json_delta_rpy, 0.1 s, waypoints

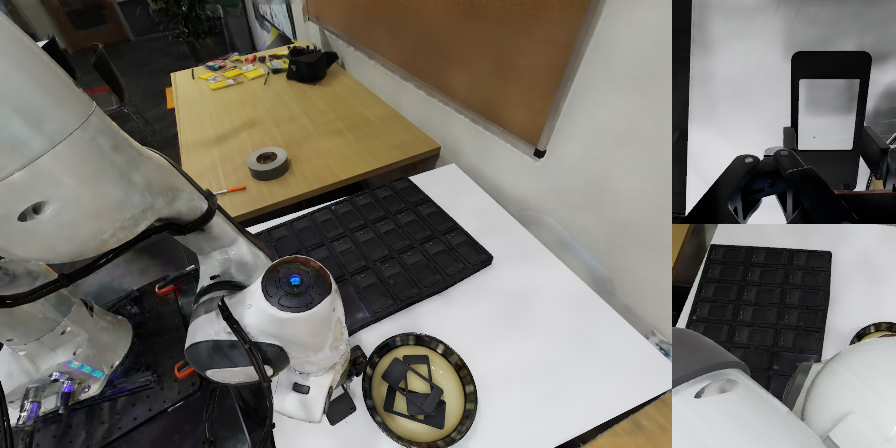R 344 -301 81, -1 0 -100, 100 -4 -1, 51. Camera 304 -496 696, 31 63 -71, 85 -52 -10

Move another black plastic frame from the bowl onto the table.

{"arm": {"position": {"x": -17.7, "y": 7.6, "z": -5.3}, "rotation": {"roll": -0.1, "pitch": -0.4, "yaw": 9.0}, "grip": 0.40}}
